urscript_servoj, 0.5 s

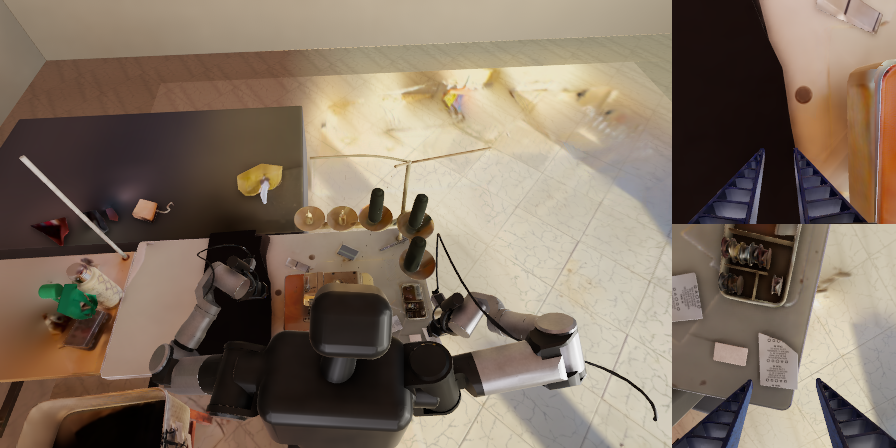R joints 96 -118 -66 -130 -69 37 -55, 246 -347 62, 19 10 -98, 32 -95 -4, 60. L joints -11 53 -1 -120 57 92 58, 342 298 86, 27 -14 -95, 2 -99 15, 30. Camera -164 -14 1313, 56 3 -83, 4 -100 -1
servoj([1.6815, -2.0519, -1.1559, -2.2627, -1.2108, 0.6481, -0.9573]) # right
rq_move(106) # right
servoj([-0.1913, 0.9241, -0.0156, -2.0925, 0.9904, 1.6012, 1.0145]) # left
rq_move(180) # left

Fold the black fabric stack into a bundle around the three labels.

servoj([1.6698, -2.1404, -1.1571, -2.2103, -1.2674, 0.7222, -0.9458]) # right
rq_move(107) # right
servoj([-0.2161, 0.9559, -0.1065, -2.1086, 0.9978, 1.5999, 0.9005]) # left
rq_move(181) # left
